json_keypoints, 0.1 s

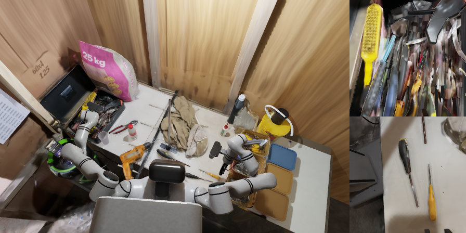R 209 -317 134, -16 5 -99, 91 -37 -17, 27. L 453 513 115, 32 25 -91, -18 -93 -32, 28. Camera -180 -49 1373, 51 3 -86, 8 -100 2
{"right": {"points": [228.5, -323.5, 251.9, 187.4, -308.8, 137.6, 230.2, -325.9, 129.6]}, "left": {"points": [415.2, 483.2, 224.5, 448.7, 491.0, 107.1, 457.5, 535.7, 122.4]}}

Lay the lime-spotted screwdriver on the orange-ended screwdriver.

{"right": {"points": [228.3, -323.2, 251.7, 187.0, -308.5, 137.5, 230.4, -325.9, 129.4]}, "left": {"points": [417.1, 484.0, 221.4, 450.7, 492.2, 104.1, 459.5, 536.2, 119.2]}}
